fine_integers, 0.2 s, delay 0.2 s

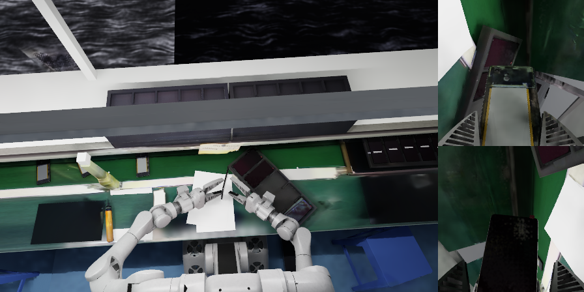R 436 -43 170, 67 70 -24, -40 8 -91, 99. L 435 13 179, 45 -82 -36, 50 -10 86, 72. Camera 52 24 1540, 40 -1 -91, -5 -100 -1
43631,-4302,16950,-15405,9658,-2931,9898,43542,1341,17886,17392,8468,688,7227

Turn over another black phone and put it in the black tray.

45757,-2413,16374,-15353,9825,-3072,8678,43542,1341,17886,17391,8464,692,6036
